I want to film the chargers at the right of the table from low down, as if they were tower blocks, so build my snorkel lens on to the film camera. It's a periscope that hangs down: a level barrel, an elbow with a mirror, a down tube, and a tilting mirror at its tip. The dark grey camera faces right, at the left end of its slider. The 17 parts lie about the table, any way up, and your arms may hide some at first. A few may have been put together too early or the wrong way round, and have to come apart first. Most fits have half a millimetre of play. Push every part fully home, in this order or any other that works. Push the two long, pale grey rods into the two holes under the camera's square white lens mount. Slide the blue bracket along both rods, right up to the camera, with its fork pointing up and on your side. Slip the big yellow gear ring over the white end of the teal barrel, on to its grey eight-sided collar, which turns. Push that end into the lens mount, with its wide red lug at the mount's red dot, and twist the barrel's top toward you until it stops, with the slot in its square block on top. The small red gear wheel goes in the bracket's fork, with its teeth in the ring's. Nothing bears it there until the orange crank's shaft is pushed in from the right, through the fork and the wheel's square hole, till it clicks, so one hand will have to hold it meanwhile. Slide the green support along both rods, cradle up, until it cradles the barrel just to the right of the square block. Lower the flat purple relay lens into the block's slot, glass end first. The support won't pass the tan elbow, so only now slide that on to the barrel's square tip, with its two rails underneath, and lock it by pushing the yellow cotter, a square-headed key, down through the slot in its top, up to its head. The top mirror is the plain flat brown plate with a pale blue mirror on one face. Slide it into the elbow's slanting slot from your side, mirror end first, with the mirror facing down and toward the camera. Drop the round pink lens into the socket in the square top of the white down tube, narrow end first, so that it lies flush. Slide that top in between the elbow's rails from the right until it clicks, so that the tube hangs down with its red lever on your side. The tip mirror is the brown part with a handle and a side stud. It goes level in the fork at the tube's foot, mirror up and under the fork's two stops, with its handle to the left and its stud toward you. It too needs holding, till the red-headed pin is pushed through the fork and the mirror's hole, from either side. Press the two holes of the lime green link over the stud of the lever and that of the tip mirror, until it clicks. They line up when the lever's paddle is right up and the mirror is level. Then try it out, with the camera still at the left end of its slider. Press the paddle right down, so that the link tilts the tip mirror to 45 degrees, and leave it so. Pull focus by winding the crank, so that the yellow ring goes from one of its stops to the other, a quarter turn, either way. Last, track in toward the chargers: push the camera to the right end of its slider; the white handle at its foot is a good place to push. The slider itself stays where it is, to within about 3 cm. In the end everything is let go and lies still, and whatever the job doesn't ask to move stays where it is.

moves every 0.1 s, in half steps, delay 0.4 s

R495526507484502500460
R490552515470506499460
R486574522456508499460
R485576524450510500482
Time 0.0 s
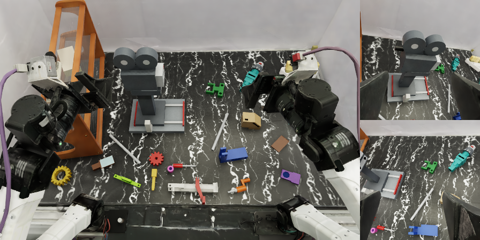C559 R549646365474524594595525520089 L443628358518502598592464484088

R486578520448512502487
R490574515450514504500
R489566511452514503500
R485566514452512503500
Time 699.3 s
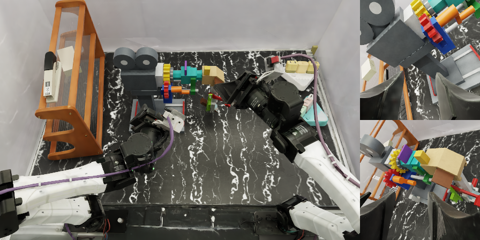C559 R525653373445509583570559539046 L475667363516502599576563487043

R481420494535472458500 L543480523507484542500
R481422492533472458500 L545482523507484542500
R479422490533470456500 L547486523507484542500
R477424489533470456500 L547490523507484542500
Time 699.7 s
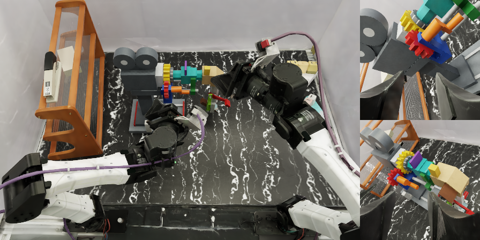C559 R522644374438512577575538554046 L483667367508504600558581492043

R485444490527476469500 L547494521506484540500
R491466489518484482500 L542494519506486536500
R497482490511490493500 L530488513507488523500
R497478494510492499500 L523484509506490517500
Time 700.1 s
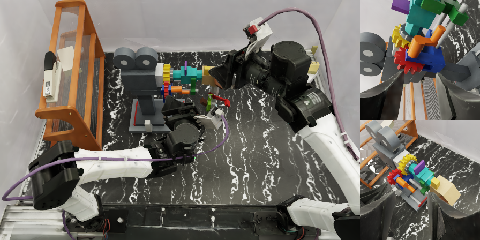C559 R519634374432517572573515566046 L490669371501505600536593495043

R496468496512494503500 L519482508507490511500
R494464497513494505500 L523484507507492509500
R496464498513496507500 L519486506505494506500
R496466500511496507500 L517488504505496506500
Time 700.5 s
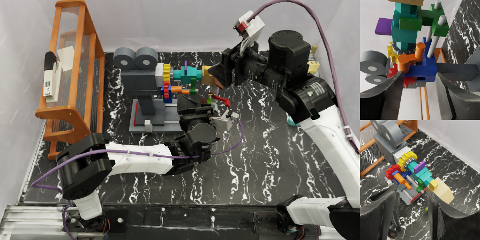C559 R518632373430522568570503571046 L497673374495504600514599497043

R496474502509498505500 L515484504504496504500
R500480502506500503500 L517486506504496504500
R502488504 L519492506504496504500
R502498504 L519492506504496504500
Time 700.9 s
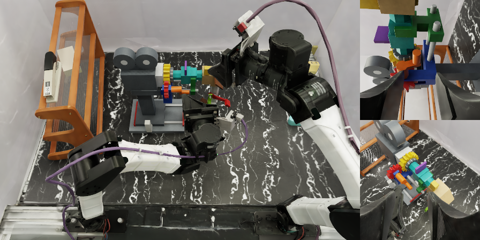C559 R518631373428521567568502573046 L499674375492502600505600498043

R502502504 L513488505
R502504502 L510484503504498496500
R500504502 L506480501503498492500
R500504502 L506480501503498492500
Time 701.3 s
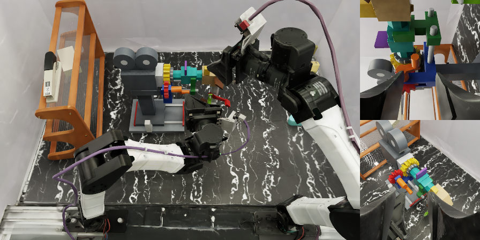C559 R517628373427517566568500574046 L501675376490501600499600499043

R500504502 L506482499503498492500
R502504502 L506484499503498492500
R502504502 L504486500503500494500
R502504502 L504492500
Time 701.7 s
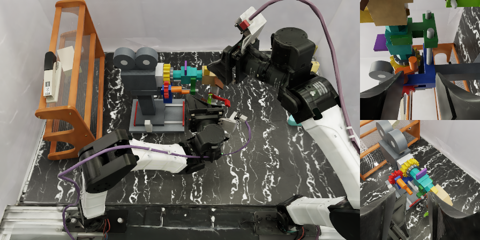C559 R517627373427517567568500574046 L502675376490501599497600499043

R500504502
R500504500
R500504500
hold
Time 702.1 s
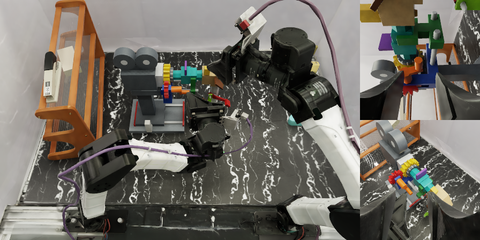C559 R517627373427517567568500574046 L502674376489500599499600500043

hold
hold
L497502512500500500493
L497502523500498500493
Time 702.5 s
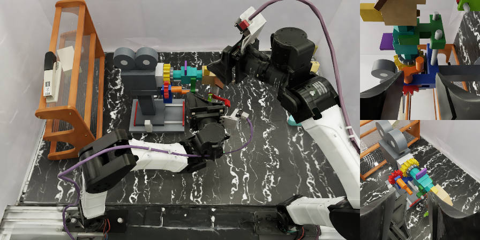C559 R517628373427517566568500574046 L502673376489499599500600501043

L493502529500498500494
L493500527
L489500529
L491498527
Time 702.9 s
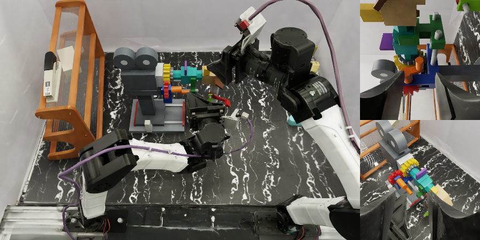C559 R517628373427517566568500574046 L503673376489499599500600501040

L493500529
L493502527
L493502525
L495502525
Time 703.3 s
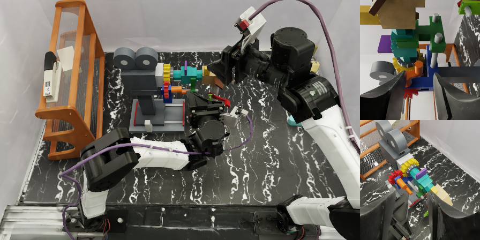C559 R517628373427517567568500574046 L502673378487499599500600501037

L496502521
L498502516
L498502514
L497502512
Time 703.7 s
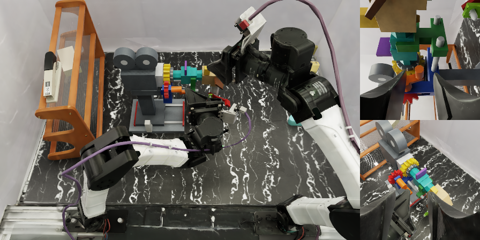C559 R517628373427517567568500574046 L501673381487499599501600501037

L497502512
L497504512
L497504510
L497504508
L500502504
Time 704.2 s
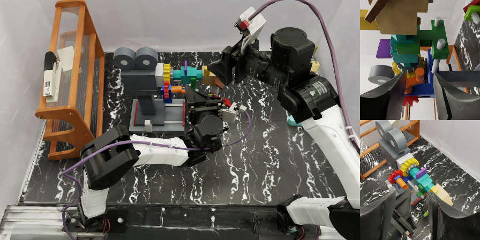C559 R517628373427518567568500574046 L501673382488499599501600501037

hold
hold
hold
hold
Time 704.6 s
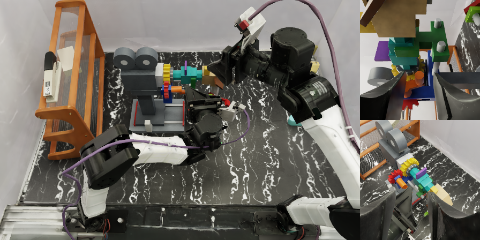C559 R517628373427518567568500574046 L501673383488499599500600501037

L500500498500500498464
L500500498500500500464
L498500498500500500477
L498500498500500500490
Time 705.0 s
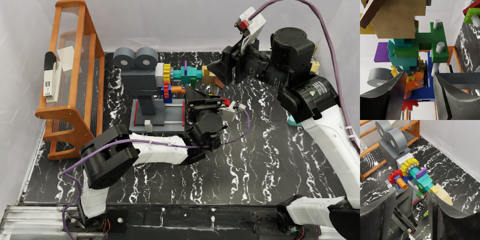C559 R517628373427518567568500574046 L501673383488500599500600500037

L498500498500500500490
L498500498500500500490
hold
hold
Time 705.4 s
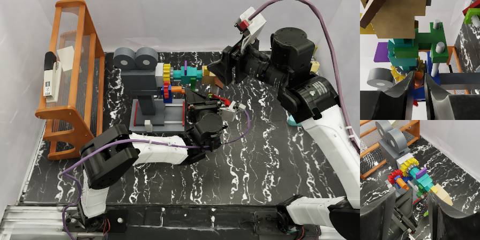C559 R517628373427518567568500574046 L501673383488500599500600500011

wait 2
L497502494
L497504492
L497504488
L494504485
L494504483500496500490
L494504481
L494502483
L494502485
L494502487
L494502487
L494502487
L495500489
L495500491
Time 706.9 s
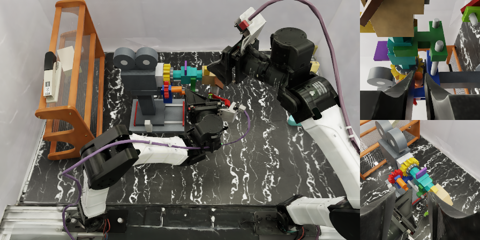C559 R517628373427518567568500574046 L501674383488500599500600500011

L495500492
L495500492
L495500494
L495500494
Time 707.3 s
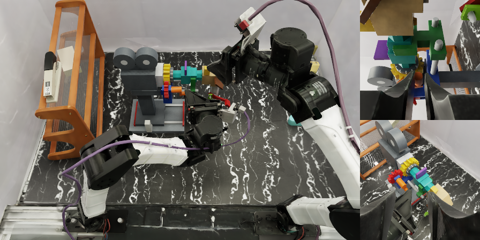C559 R517628373427518567568500574046 L501674382488500599499600500011

L496500502
L497498512500500498490
L498496518
L497492523
L497486528502500496490
L499482530
L502476532
L502468536503502494490
L500462536503502494490
L500458534503500494490
L502454532
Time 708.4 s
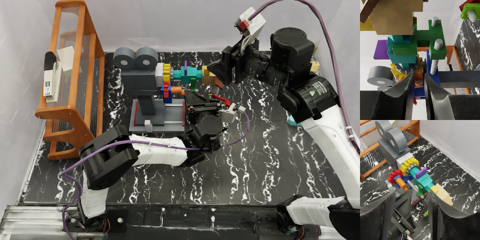C559 R517628373427518567568500574046 L501674382489500599499600500011

L501450528504500496490
L501446526504500496490
L500444522506502497490
L500440520506502495490
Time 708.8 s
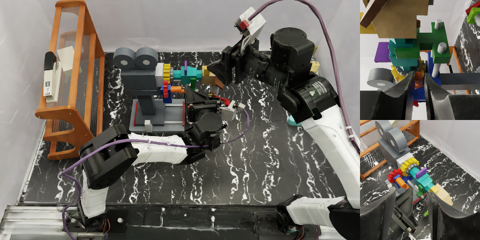C559 R517628373427518567568500574046 L501673384488500599501600500011

L500436516506502495490
L500438516506502495490
L500438516506502495490
L500438516508502495490
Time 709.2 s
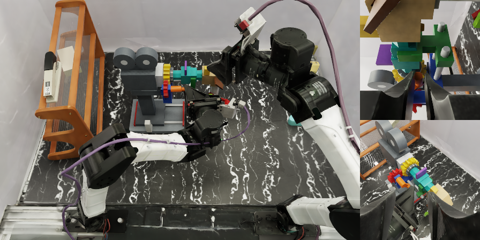C559 R517628373427518567568500574046 L501672385488500599501600500011

L500438516507502493490
L500438514507502493490
L500438514507500493490
L499442512507500493490
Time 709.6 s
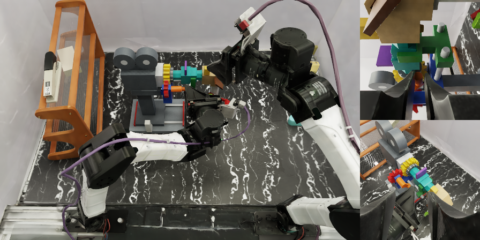C559 R517628373427518567568500574046 L501672385488501599500600499011

L498458504506500495490
L498488502
L502508504
L502510504
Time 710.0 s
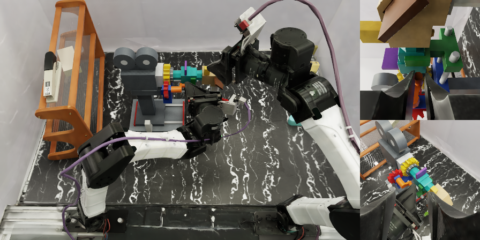C559 R517628373427518567568500574046 L501668387488499599502600501011

L502510504
L502510504
L502510504
L502510504
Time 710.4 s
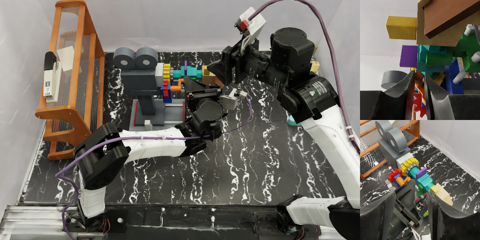C559 R517628373427518567568500574046 L501663386488498599504600503011

L502510504
L502510504
L502508504
L502508504
L502508504
L502508504
L502508504
L502508504
L502508502
L500506502
L500506500
L500504500
L502502498496500504490
L501498494496500504490
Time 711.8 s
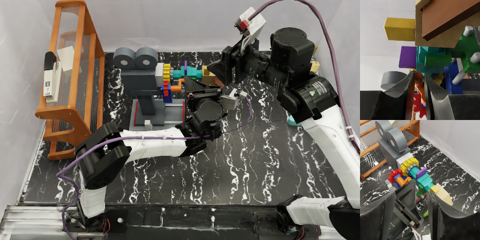C559 R517628373427518567568500574046 L501663387488497599504600503011

L501494488
L500490484
L500486480
L499482476
L499480472
L497476470
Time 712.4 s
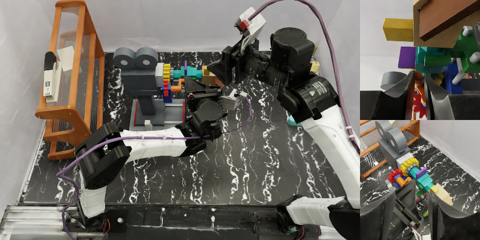C559 R517628373427518567568500574046 L501663387488498599503600502011

L497476470
L497476470
L495476472
L493476473
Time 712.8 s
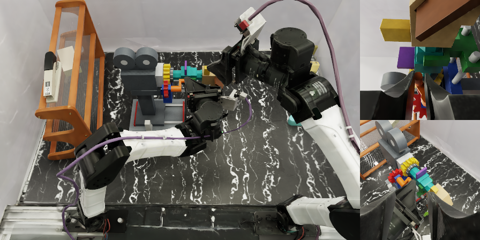C559 R517628373427518567568500574046 L501664387488498599501600502011

L493478477
L492486485
L495490491
L495488492
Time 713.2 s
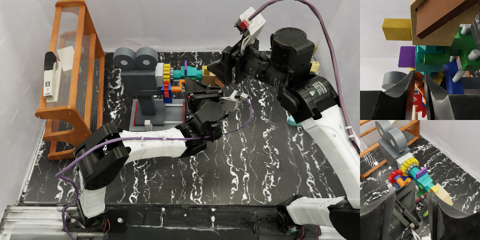C559 R517628373427518567568500574046 L501663385488499599501600501011

L495490492
L495490492
L495490494
L495490494
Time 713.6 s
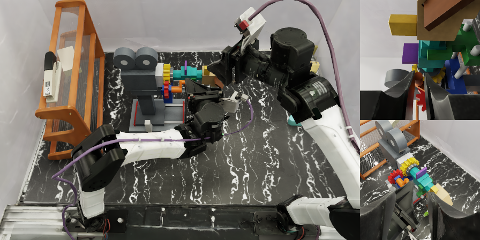C559 R517628373427518567568500574046 L501662384489499599501600501011

L495490494
L496490496
L498498500500498500526
L500506504500500500526
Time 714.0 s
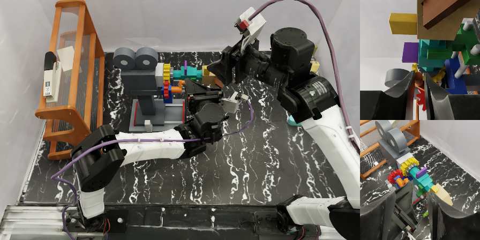C559 R517628373427518567568500574046 L501662384489499599501600501011

L501506506500500500523
L504518516
L513534507496502504500
L519538494495504507500
L521538494495504507500
L521538492495504507500
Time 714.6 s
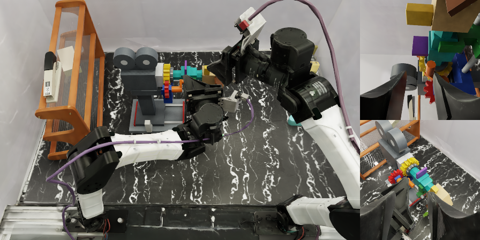C559 R517628373427518567568500574046 L500658381488498599503600502036

L516538496495504507500
L512540497495502509500
L514540496495504509500
L514542498495504509500
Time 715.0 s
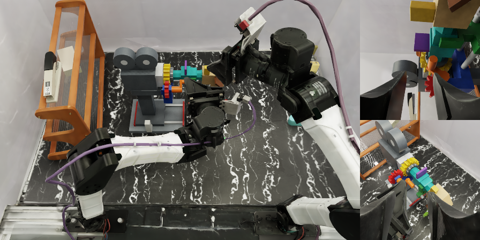C559 R517628373427518567568500574046 L501658378488498599504600502036

L516542500497504508500
L514540500497504508500
L514540502497504508500
L513538509497504508500
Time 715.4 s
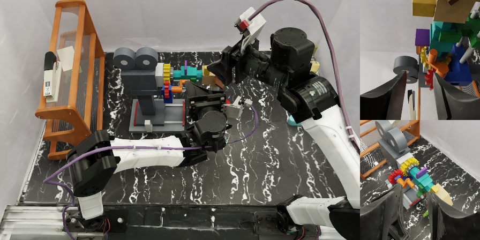C559 R517628373427518567568500574046 L502658375487498599504600502036

L512538515497504506500
L512536517497504506500
L512538519495504509500
L512538519495504509500
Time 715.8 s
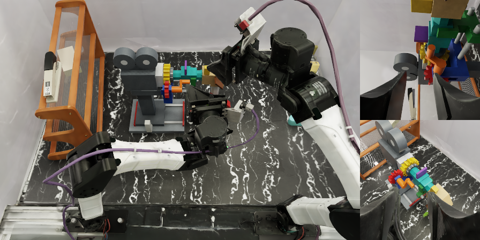C559 R517628373427518567568500574046 L502658372487498599504600502036

L512538517495504507500
L514536515497504506500
L512532515497504506500
L510526513497502506500
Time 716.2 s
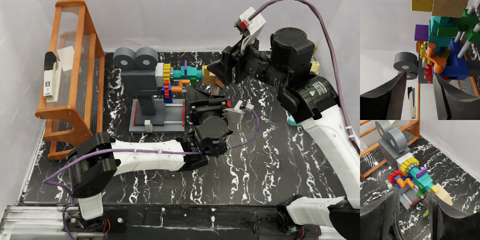C559 R517628373427518567568500574046 L502658372487498599504600502036

L505516509
L502504504
hold
L500494498
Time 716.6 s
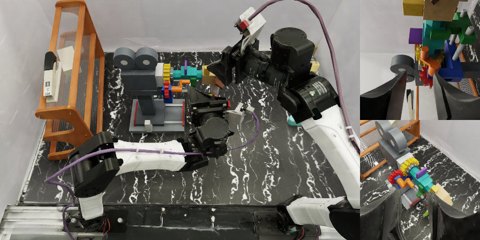C559 R517628373427518567568500574046 L503661373489499599502600501036

L500494498
L500494498
L500494498
L500494498
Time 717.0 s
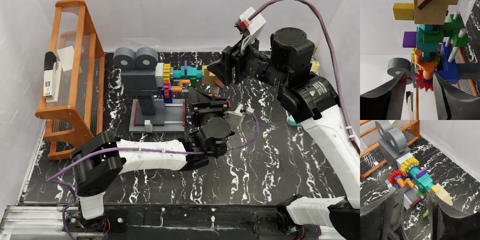C559 R517628373427518567568500574046 L504663374489500599500600500036

L500494498
L500496498
L500494498
L500494500
L500494500
L500496500
L500494500
L500496500
L503524510500506496464
L508552519499512492464
L511570525499516490477
L507596529494518485500
L503610530492522483500
L503590524494520481500
L480562522496506482500
